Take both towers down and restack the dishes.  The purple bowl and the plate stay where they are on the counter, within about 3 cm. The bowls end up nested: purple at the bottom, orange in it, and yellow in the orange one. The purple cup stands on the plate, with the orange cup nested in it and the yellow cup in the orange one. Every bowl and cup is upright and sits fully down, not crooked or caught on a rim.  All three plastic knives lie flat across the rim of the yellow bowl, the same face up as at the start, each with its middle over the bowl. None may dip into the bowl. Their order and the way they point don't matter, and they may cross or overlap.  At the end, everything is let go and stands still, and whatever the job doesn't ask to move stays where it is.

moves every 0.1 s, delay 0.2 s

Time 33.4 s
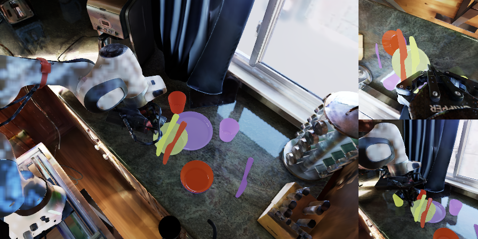C558 R482690353522597489413524543002e372579306

R556520462500520500499
R555522463500519500499
R547524472500512500499
R539525480499507500499
R527520490
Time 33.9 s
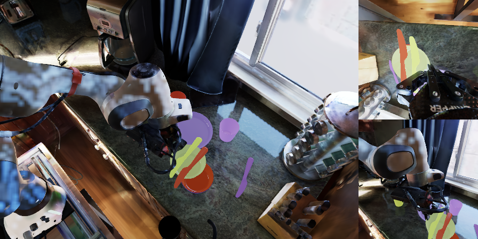C558 R498694337519597485427524563002e384580310

R519514497
R514509500
R511506501
R510505501
R510505501
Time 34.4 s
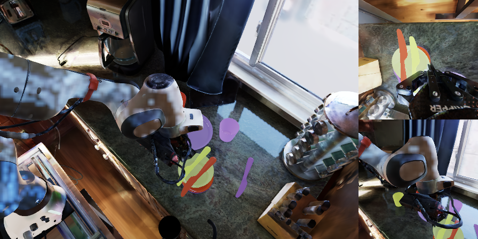C558 R503698333518597483429524566002e391581313

R509506500
R506505501
R503504501
R501501502
hold
